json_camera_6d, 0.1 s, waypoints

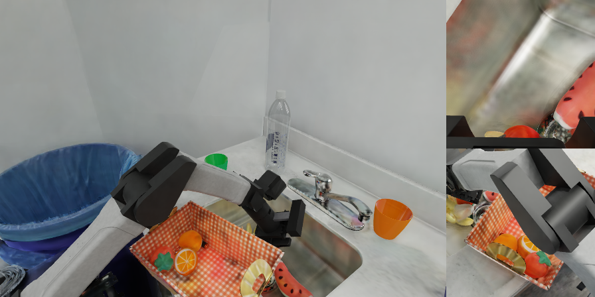R 149 279 736, 58 71 40, -35 66 -66, 40. Camera 515, -4 -87 -49
{"arm": {"position": [0.149, 0.279, 0.736], "rotation": [0.734, -0.246, -0.633, -0.352, 0.659, -0.664], "gripper": 0.040}}

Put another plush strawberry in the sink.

{"arm": {"position": [0.151, 0.285, 0.757], "rotation": [0.754, -0.219, -0.619, -0.327, 0.693, -0.643], "gripper": 0.032}}
